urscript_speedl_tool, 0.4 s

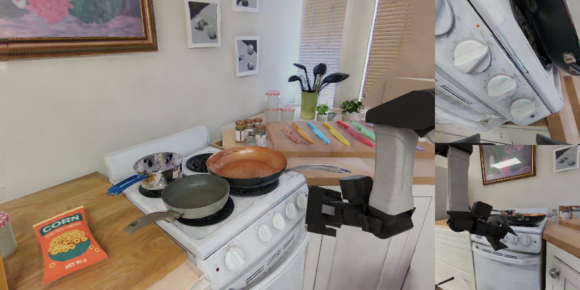R 275 472 648, -46 40 79, 25 -80 55, 74. Camera 438, -2 34 94, 100 7 0

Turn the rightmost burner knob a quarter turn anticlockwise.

speedl(in_tool([-0.072, 0.011, 0.066, -0.04, 0.06, 0.20]), a=5)
rq_move(0)
